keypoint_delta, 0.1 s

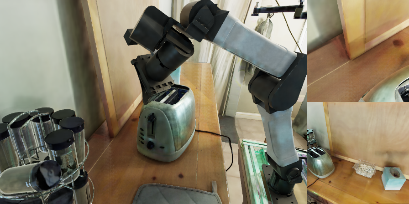R -22 212 452, -51 67 54, 74 1 67, 0. Camera 422, -1 43 90, 100 1 0

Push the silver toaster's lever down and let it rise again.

R501507499508503503508502503
